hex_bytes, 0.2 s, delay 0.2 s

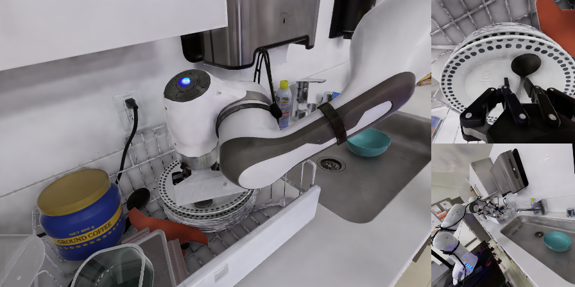R -68 428 459, -6 93 35, -98 1 -19, 36. Camera 519, -5 54 84, 100 9 0

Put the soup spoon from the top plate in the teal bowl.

8078027FD800800800FEB
